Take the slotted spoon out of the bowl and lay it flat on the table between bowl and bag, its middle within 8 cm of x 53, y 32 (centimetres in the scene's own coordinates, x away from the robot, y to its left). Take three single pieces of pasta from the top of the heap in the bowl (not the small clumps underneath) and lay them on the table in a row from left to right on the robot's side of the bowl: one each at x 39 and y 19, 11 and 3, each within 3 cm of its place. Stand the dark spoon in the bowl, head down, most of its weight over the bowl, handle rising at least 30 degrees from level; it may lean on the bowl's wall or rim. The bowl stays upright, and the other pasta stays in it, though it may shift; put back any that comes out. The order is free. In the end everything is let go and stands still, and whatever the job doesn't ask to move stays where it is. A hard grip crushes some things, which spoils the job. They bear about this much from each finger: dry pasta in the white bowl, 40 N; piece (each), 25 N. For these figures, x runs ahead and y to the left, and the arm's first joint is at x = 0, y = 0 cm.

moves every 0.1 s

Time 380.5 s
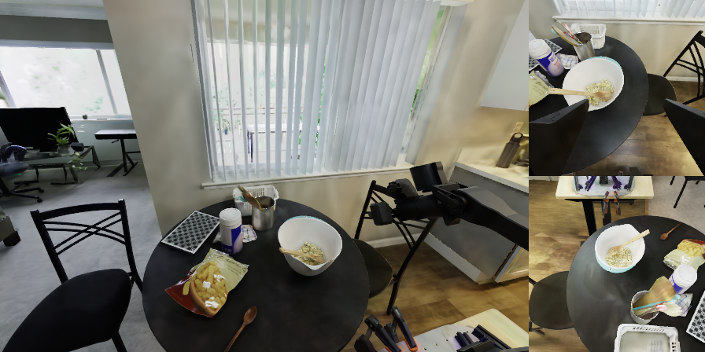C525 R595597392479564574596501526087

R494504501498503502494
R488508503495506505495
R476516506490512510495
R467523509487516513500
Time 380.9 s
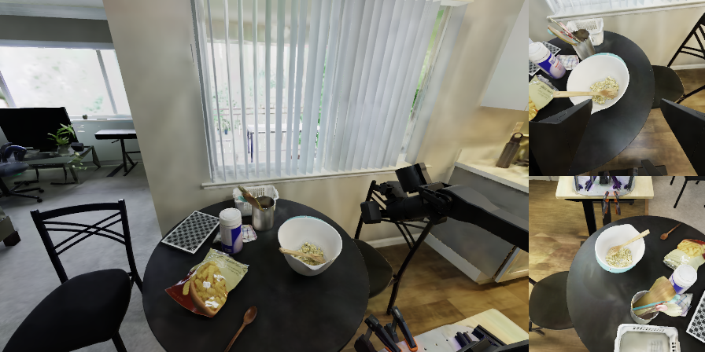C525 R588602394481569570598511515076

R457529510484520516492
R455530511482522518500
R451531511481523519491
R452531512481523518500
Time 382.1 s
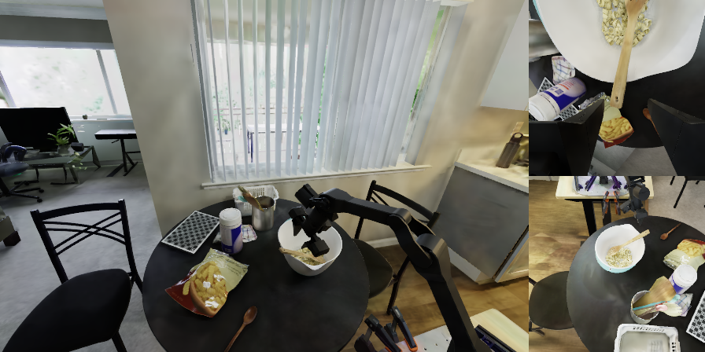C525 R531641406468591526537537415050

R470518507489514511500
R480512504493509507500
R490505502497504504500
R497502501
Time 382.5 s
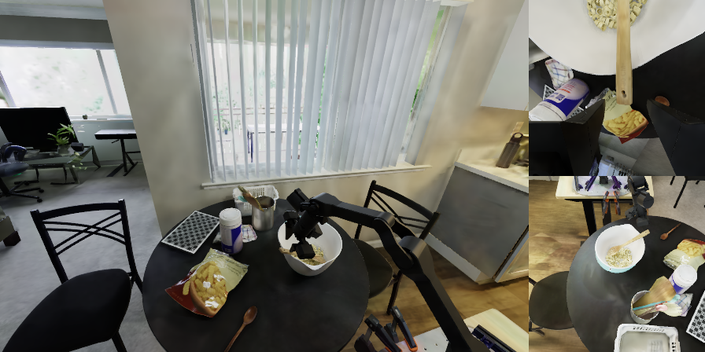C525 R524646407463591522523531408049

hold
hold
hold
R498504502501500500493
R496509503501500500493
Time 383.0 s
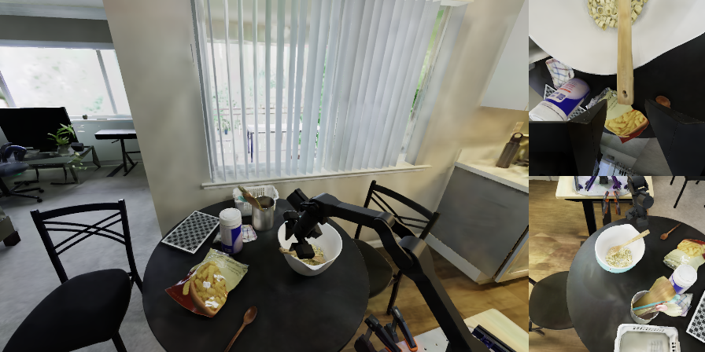C525 R524646407463590522523532408044

R493516504
R492521505
R492519505500501500495
R493516505
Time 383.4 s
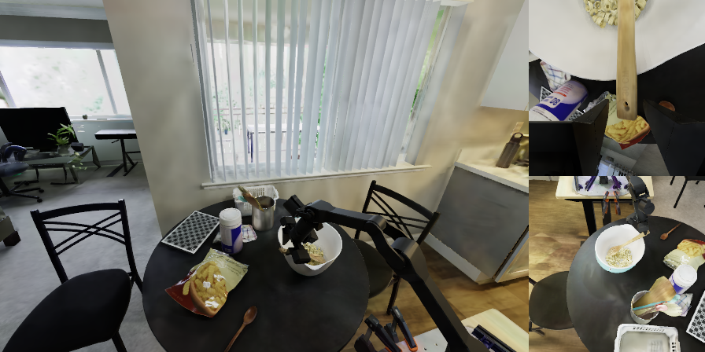C525 R521654409463590522523532408038

R494511503
R496509502
R498504501500500500463
R500502501500500500463
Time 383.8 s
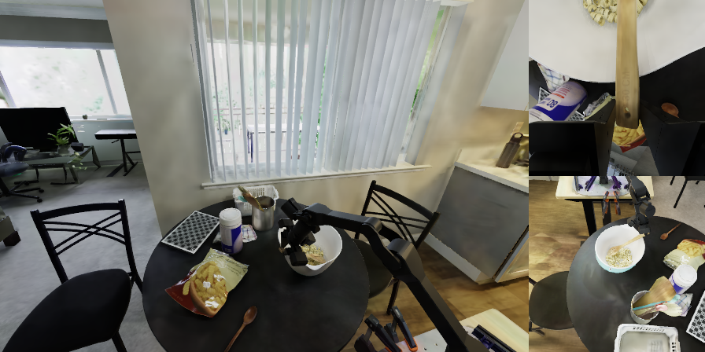C525 R520657410463590523523532408022

R500501500500500500477
R500500500500500500481
R500495499500500500481
R499490498500500500481
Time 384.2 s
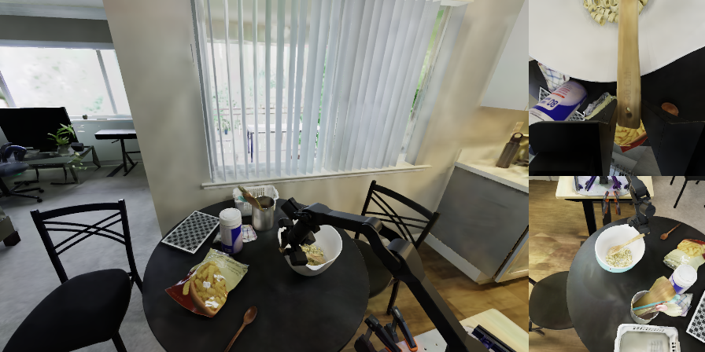C525 R520657410463590523523532408021

R499482496
R497474494
R497477495
R498483496
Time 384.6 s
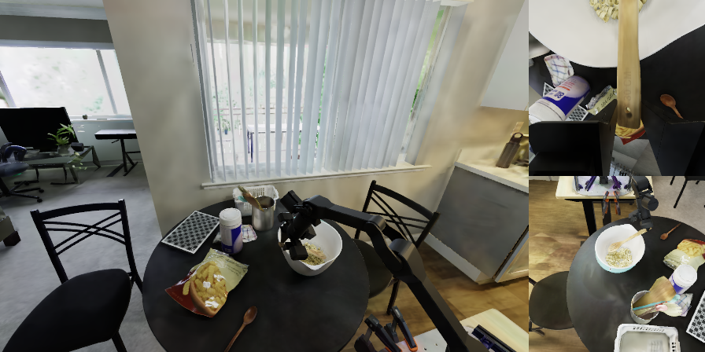C525 R519648408463590523523532408021

R499492498
R499497499
hold
hold
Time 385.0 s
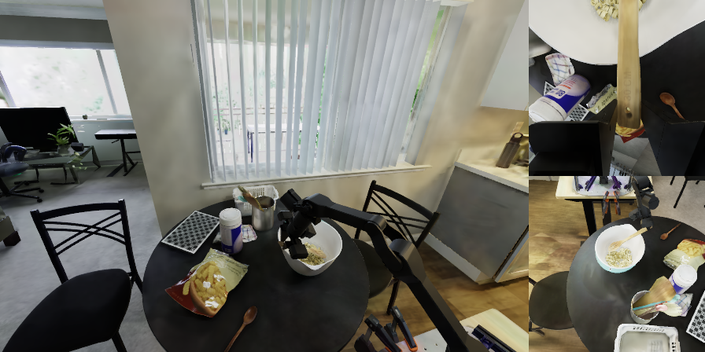C525 R518647408463590523523532408021

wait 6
R499500498503495498490
R499500496506491495490
R496502490513482490490
R493502486519475486490
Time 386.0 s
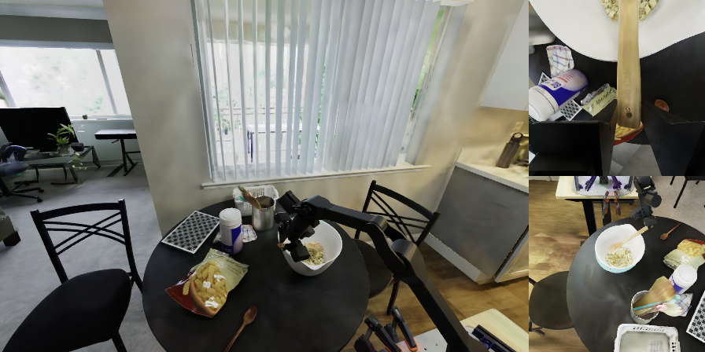C525 R517647405467590527542540418021

R489508482523468483490
R487512479524465482490
R486519476524463482490
R486522474524462482490
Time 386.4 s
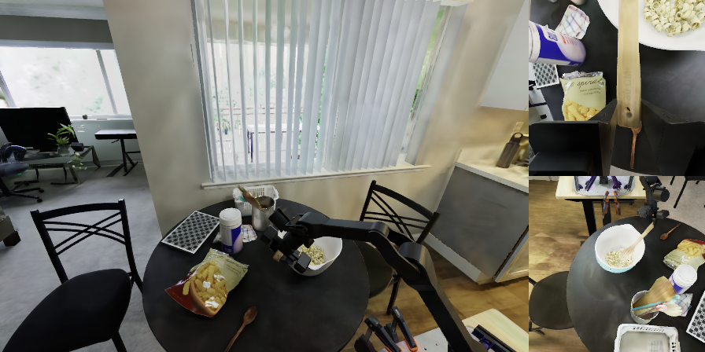C525 R512652396470586540582545465021

R489532473520462483490
R492540472517463483490
R501550476510468484490
R508556478504472485490
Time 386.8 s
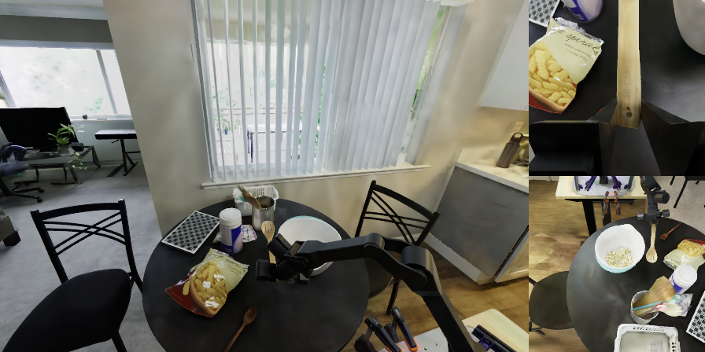C525 R511669385468585541595527518021

R517558485497477487490
R524558491493480488490
R523550497492485490490
R520543501493488492490
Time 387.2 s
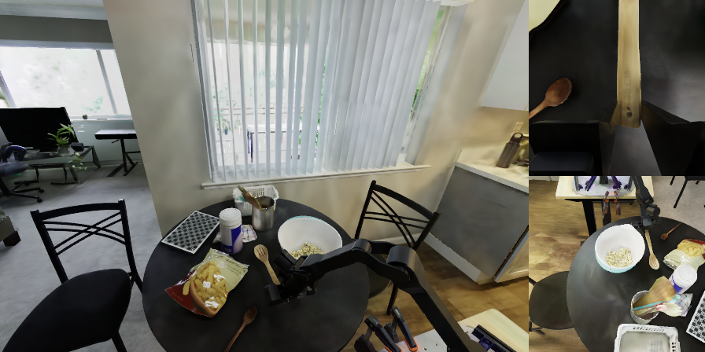C525 R519689382472592526591517538020

R512531502496493495490
R506523501498496498490
R500513500
R499508500
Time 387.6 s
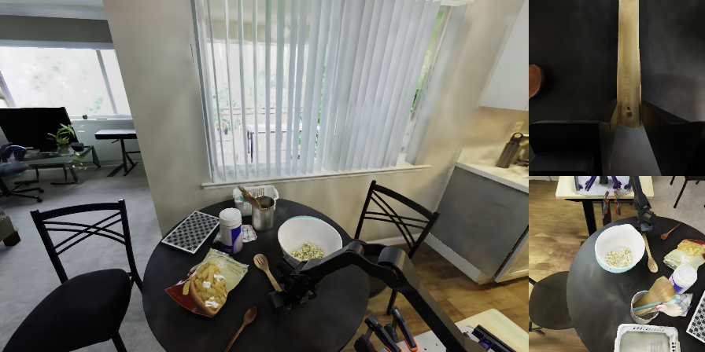C525 R522699382474594521589515543020

R500503500500500500519
R500501499500500500519
R501500500500500500518
hold
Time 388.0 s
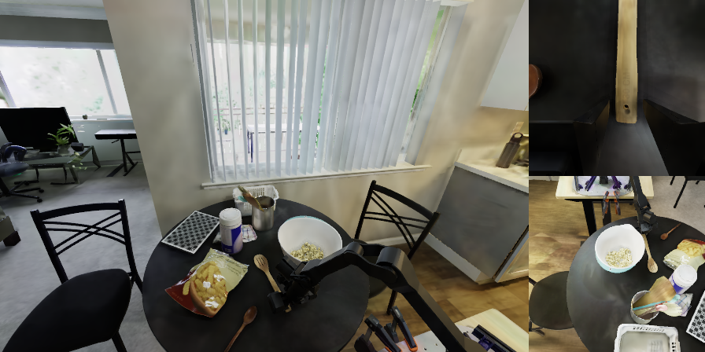C525 R522699382474594521589515543039

hold
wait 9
R500497499
R500492499
R501480495502502499500
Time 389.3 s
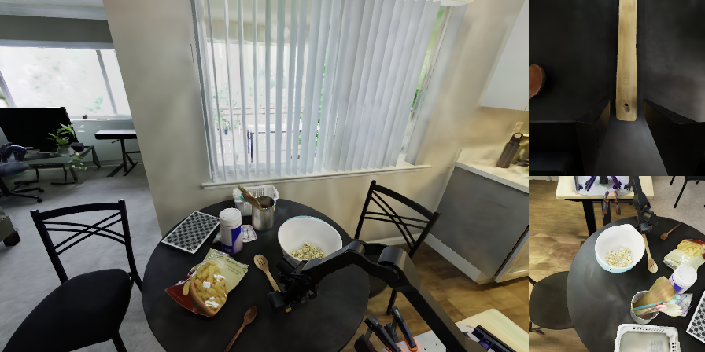C525 R523697382474594521589515543038

R501469493504503498500
R502455494507503497500
R502448496509503496500
R506444506509502496500
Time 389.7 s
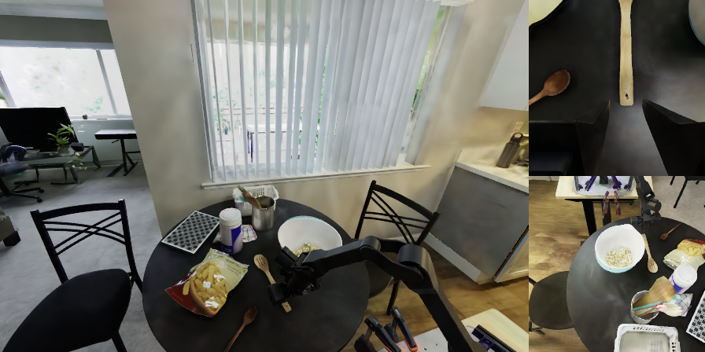C525 R523679380479593531591507541038

R507444515508499496500
R511447529505496497500
R512451537503493497500
R514463546501491498500
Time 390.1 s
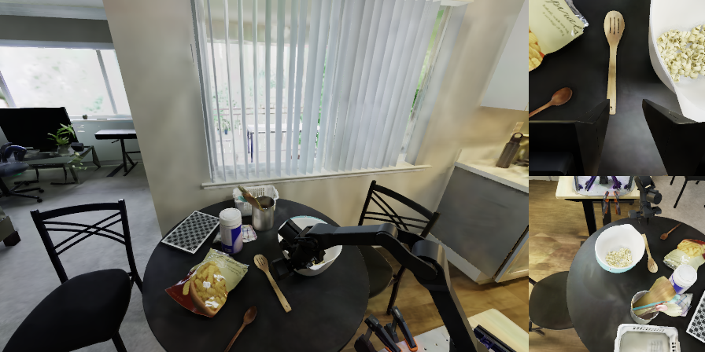C525 R527659393481592535588500547038

R514472549500489498500
R514487549499489498500
R514497547499490499500
R509504534499493499500
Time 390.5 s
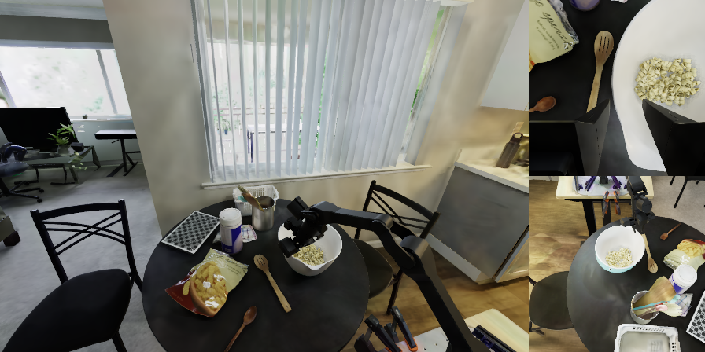C525 R532655412477592531581500559038

R505505523500495500500
R501502510
R501501503
R500500501
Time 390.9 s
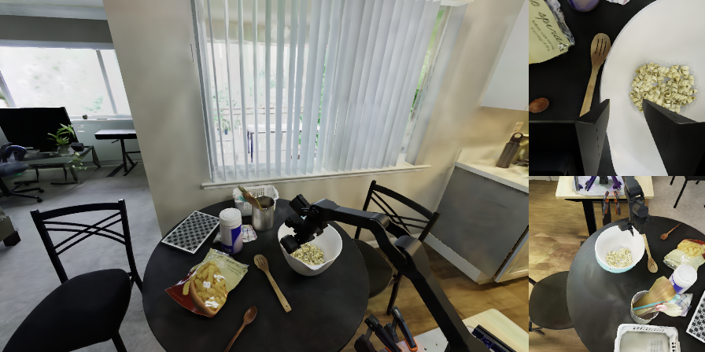C525 R533656416476592529579501562038

hold
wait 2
R504503503499501500500
R508507507499502499500
R518516513498504499500
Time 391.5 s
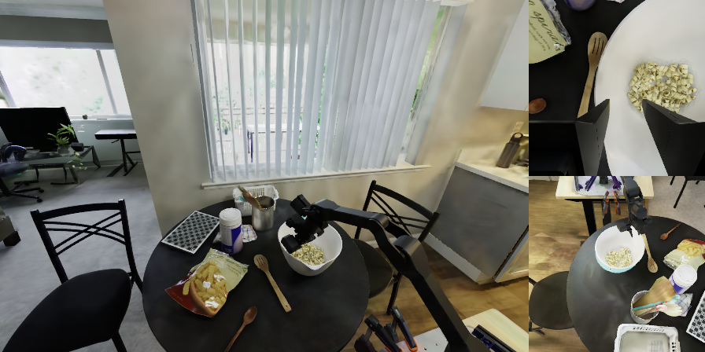C525 R535658417477593529580501560038

R524520517498505499500
R530527521497507499500
R532530522497508498500
R530530520498507498500
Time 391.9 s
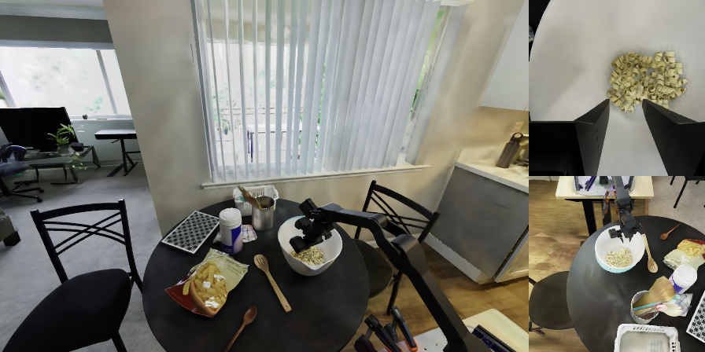C525 R546668425481594528585502552038

R528528518498507498500
R520520513499505498500
R513513509499503499500
R505506504
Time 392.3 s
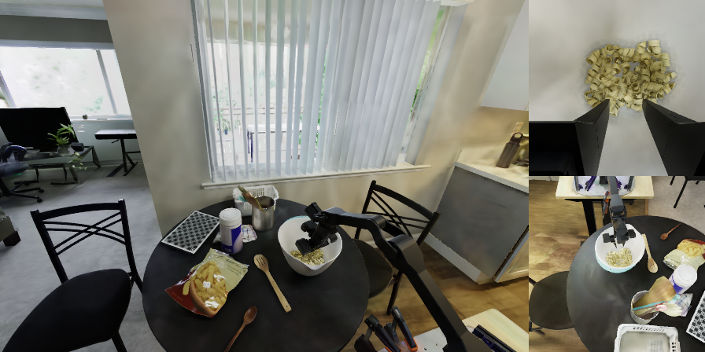C525 R554676430485595527588500547038

R502502501
R501500500
hold
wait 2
R501505504501498497488
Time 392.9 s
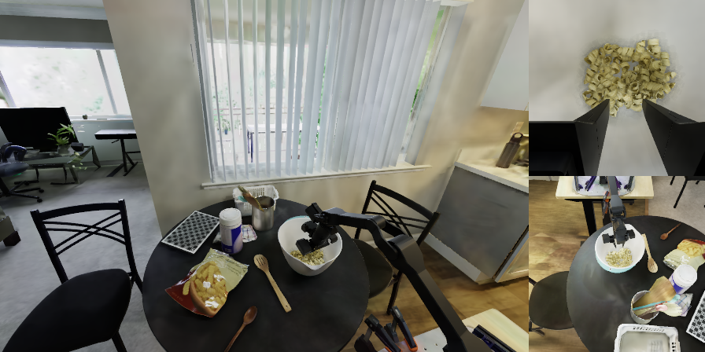C525 R554676430485595527588501547038

R502512506502494494488
R506524511502491490500
R507532514502489487505
R506532513502491489500
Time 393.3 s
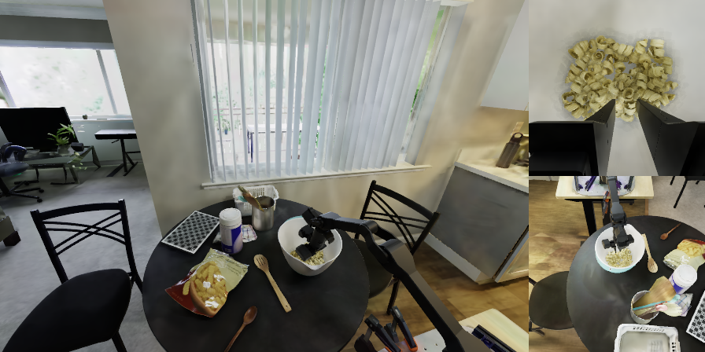C525 R556686434494596529581488558024

R504527511502493492500
R502521507501497496500
R500515505
R500510502
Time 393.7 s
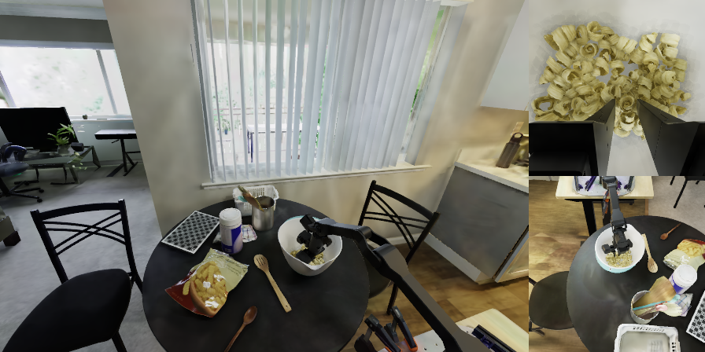C525 R557693437497596529577483561025

R500506501
R501502501500500500485
R500502500500500500485
R501502500499500500495
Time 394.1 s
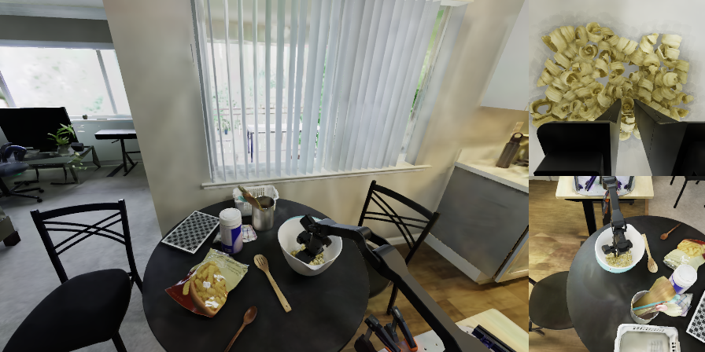C525 R556694437497595530577483561012

R501502499
R500499499
R501497498
R501490497
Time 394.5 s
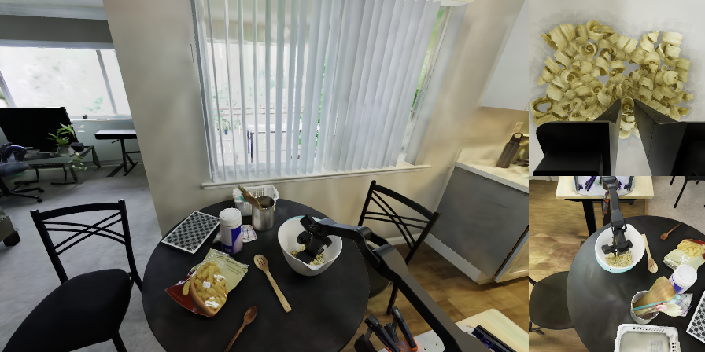C525 R557693436497596529577484562013

R501484497
R501478496
R501477494
R501482495
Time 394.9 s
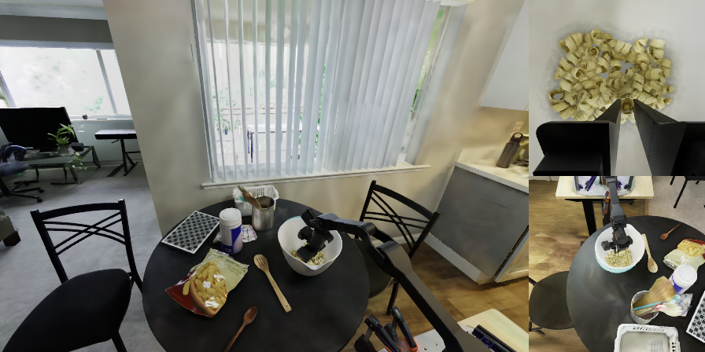C525 R557685435497596529577484561013

R500487497
R500493498
R500497499
hold
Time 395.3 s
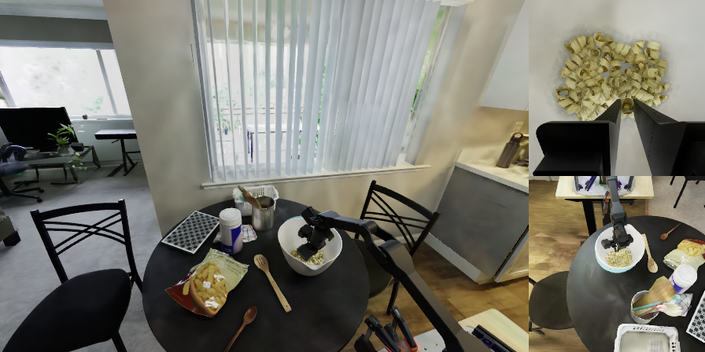C525 R557683434497596529577484561013

hold
hold
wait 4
R501494496
R504487493
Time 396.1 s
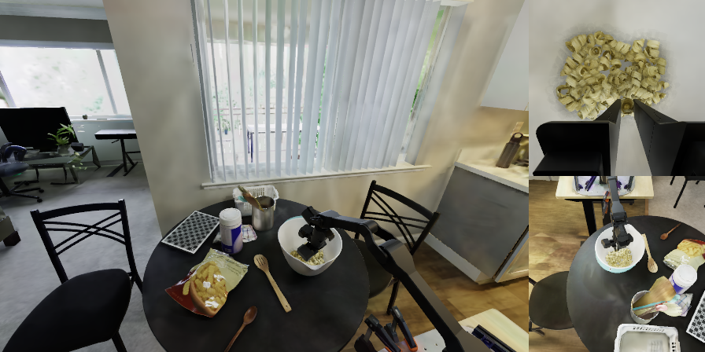C525 R557681433497596528577484562013

R507473485501499500500
R510462479
R515455472501498501500
R519454468501498503500
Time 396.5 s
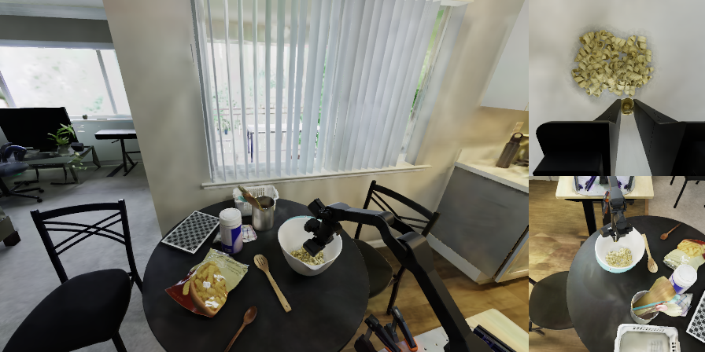C525 R562666425496595530577484562013

R525461463501498504500
R529466462501499505500
R531481461500499505500
R532494461500499506500
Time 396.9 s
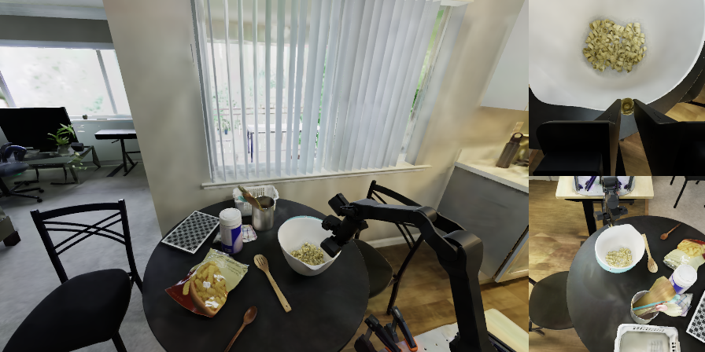C525 R573654410489595531577489563013

R530516465500499506500
R528530468500499506500
R522546475499499505500
R518553482498499504500
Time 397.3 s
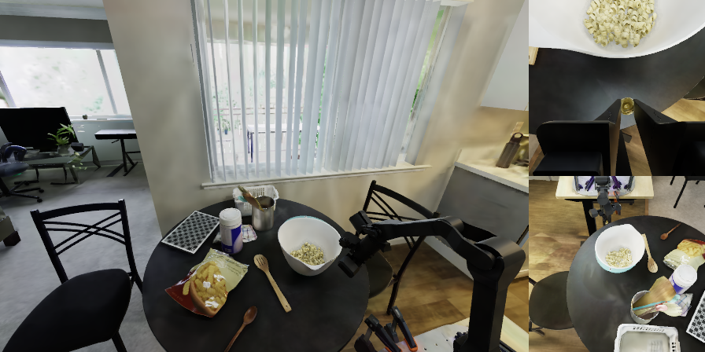C525 R584666398481594530577495564013

R511557490497499502500
R505559495496499501500
R501552500496499500500
R499544502496499500500
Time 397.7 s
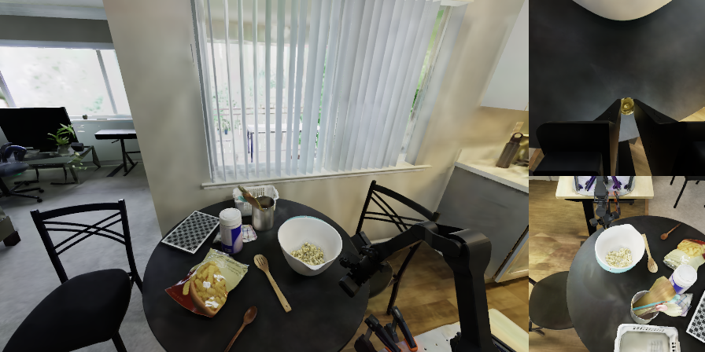C525 R586688396480595524576500565013

R498531503
R498521503
R499512503
R499508502
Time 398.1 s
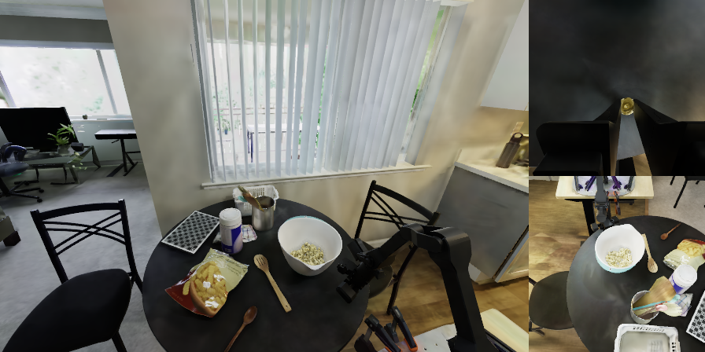C525 R586696396480595523576501565013

R500504500500500499516
R500501500500500499516
R499499500500500500508
hold
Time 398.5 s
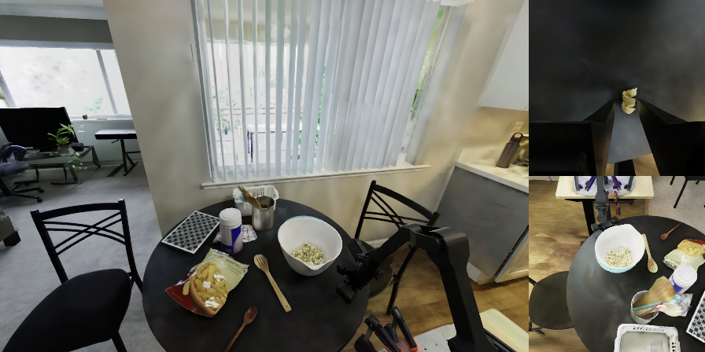C525 R585697396480595523576500565027

hold
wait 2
R501496500
R501491500
R501478498501501501500
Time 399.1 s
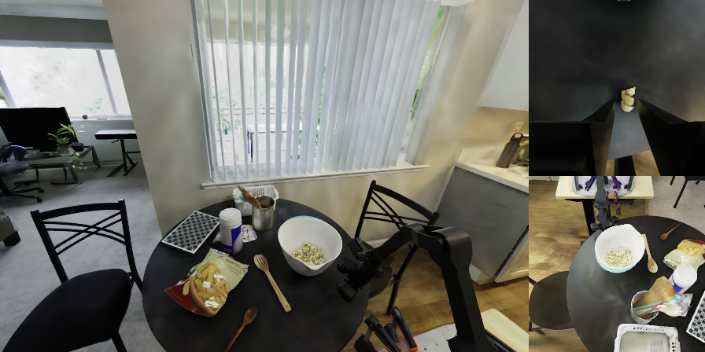C525 R586695396480595523576500565027

R500465497502501502500
R497451499504502503500
R494443500505503503500
R488440507504504502500
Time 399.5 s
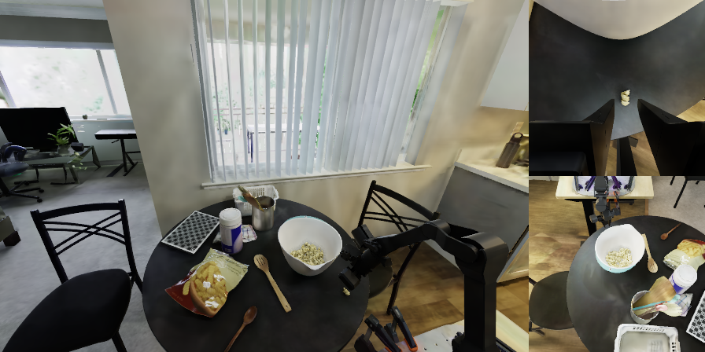C525 R584674397477593529578500563027

R483441513502505501500
R475449522501505499500
R471459528499505499500
R466480534498505498510
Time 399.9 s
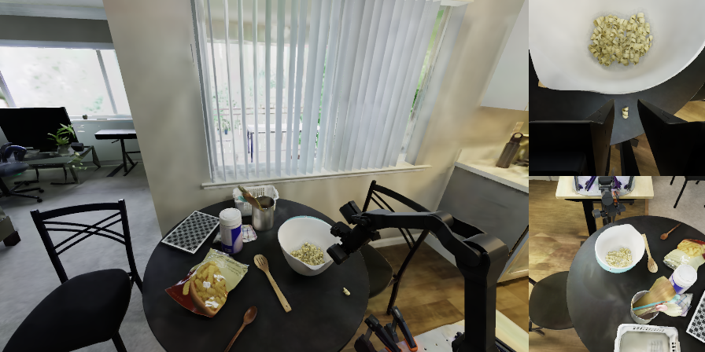C525 R573656407480593531582498557030

R465497538498506498510
R465519539497506498500
R466530539497506499500
R472538535497505500500
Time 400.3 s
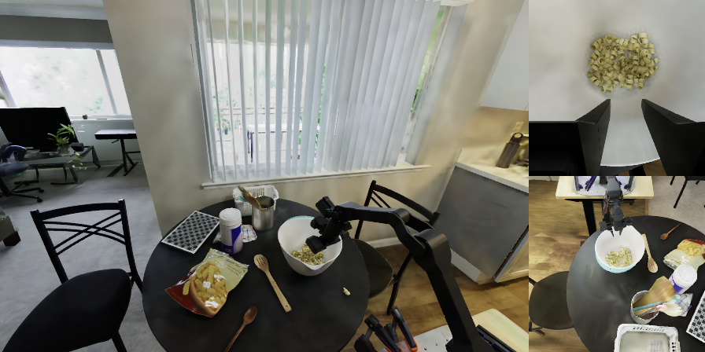C525 R560664422485595529586498551036

R476539531498504501500
R484530522499503502500
R490521514499503502500
R496509507
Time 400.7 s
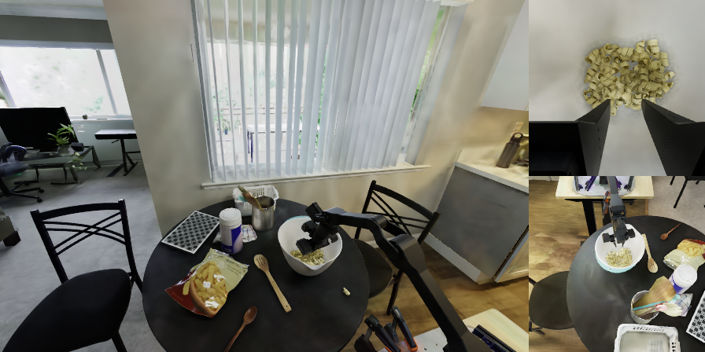C525 R554676430485595528588500547036

R498502503
hold
hold
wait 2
R498506502499506500490
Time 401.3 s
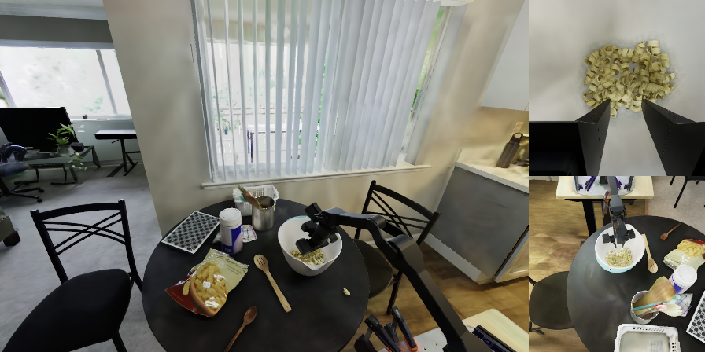C525 R554676430485595528589501546032

R496511504499512501490
R494522506499522503500
R492530508500529504500
R492533507500527504500
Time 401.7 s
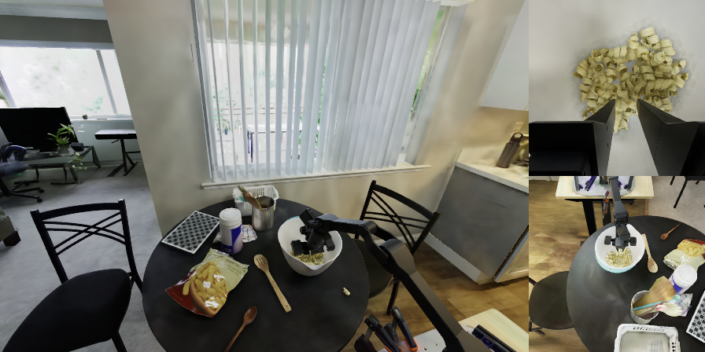C525 R551685432492595531599504516025

R494532506500521503500
R498524506501511501500
R499518505501504500500
R499510503
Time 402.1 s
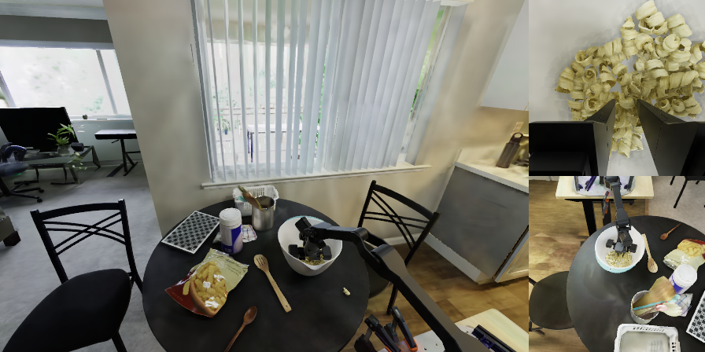C525 R550695434495594532600505502025

R499506502
R500504500499500500485
R500502500500500500485
R501503500500500500495
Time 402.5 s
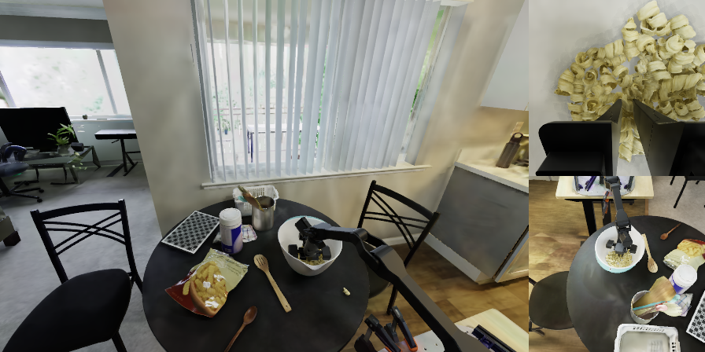C525 R550695435494594533600505502011

hold
R501499499
R500497498
R502490497
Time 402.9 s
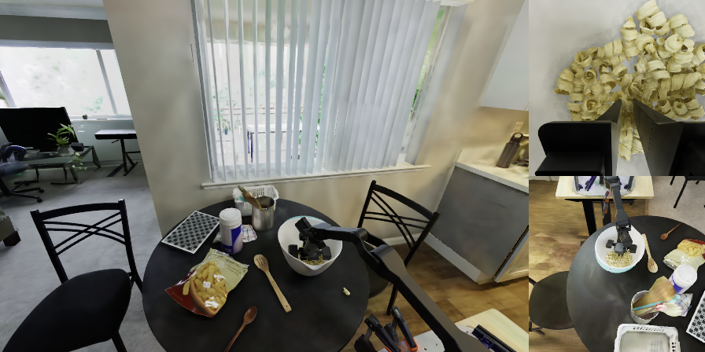C525 R550695434495594532600505502011

R501484496
R501478495
R501476494
R500482495
